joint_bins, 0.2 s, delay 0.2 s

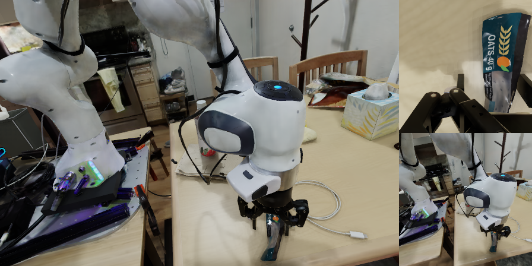R joints -31 35 -4 -125 6 158 79, 438 -318 11, -2 0 -100, 88 -47 -2, 66. Camera 298 -599 480, 6 85 -52, 97 -17 -17

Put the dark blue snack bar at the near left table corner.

128 130 128 129 128 129 128 191
